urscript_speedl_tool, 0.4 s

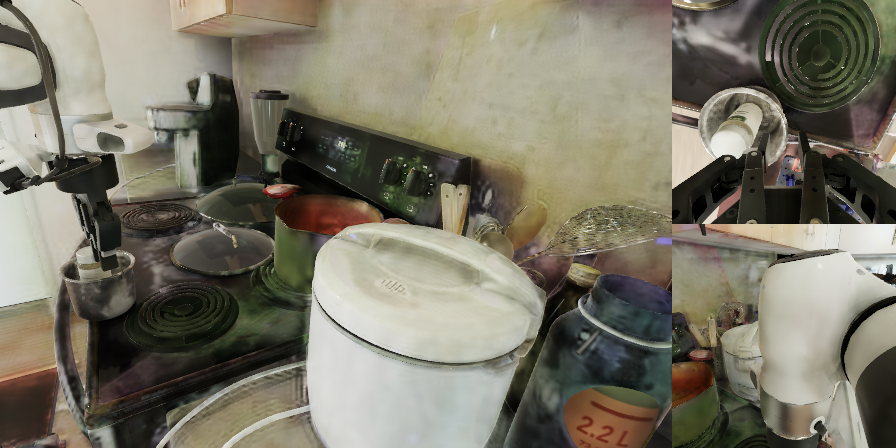R -336 286 474, 0 100 1, 73 0 -68, 32. Camera 392, 3 39 92, 100 -8 0

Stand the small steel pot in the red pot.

speedl(in_tool([0.000, 0.001, 0.039, 0.00, 0.00, 0.00]), a=5)
rq_move(199)
